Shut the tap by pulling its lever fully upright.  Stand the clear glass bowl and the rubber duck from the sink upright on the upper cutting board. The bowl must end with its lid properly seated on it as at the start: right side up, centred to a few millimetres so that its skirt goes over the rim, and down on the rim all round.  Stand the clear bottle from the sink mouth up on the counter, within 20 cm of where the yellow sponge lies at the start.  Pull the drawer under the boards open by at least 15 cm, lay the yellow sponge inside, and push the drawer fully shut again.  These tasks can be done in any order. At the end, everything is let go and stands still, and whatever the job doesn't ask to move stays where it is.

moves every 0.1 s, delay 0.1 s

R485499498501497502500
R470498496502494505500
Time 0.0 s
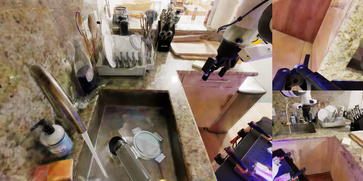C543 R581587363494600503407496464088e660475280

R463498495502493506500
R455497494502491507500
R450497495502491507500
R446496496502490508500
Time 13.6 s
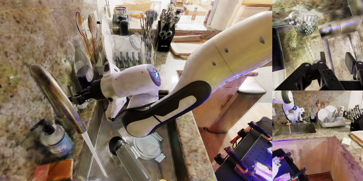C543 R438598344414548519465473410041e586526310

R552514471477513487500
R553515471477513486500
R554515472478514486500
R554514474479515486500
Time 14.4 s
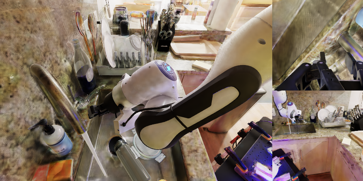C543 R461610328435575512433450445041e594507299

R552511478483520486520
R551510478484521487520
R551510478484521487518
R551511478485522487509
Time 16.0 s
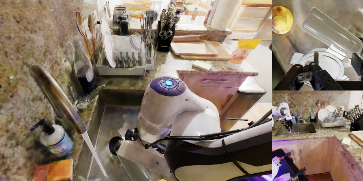C543 R507631300492600500409492542061e604496277

R540513477497525485500
R538514476498525485500
R527510484499518489500
R521511485501517490500
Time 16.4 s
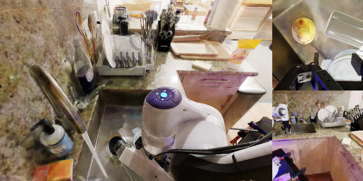C543 R518635292506600497421507561061e605496274

R518512486501516491500
R516512486501516491500
R509509490501511494500
R504508491501510494500
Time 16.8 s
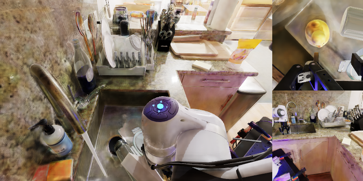C543 R523638288514599495430513570061e604497272

R501507491502509495500
R500507491502509495500
R499507491502508495500
R499507492501508496500
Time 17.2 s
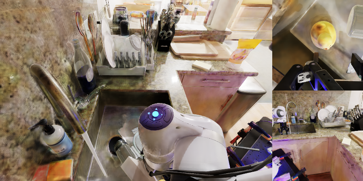C543 R525640284519598495437516576061e603499270

R498506493501507496500
R498506493501507496500
R498505493501507497500
R497504495501505498500
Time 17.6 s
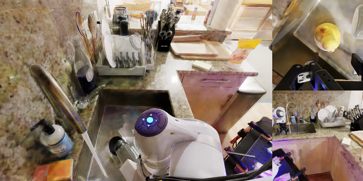C543 R525641282522597494441518579061e601501269

R497503497501504499500
R497501498
R497501499
R497500499
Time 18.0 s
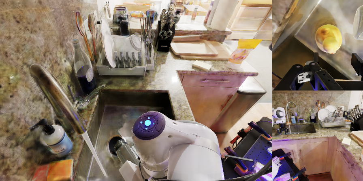C543 R525642282523597494443518580061e601502269

R498500499
R498500500
hold
hold
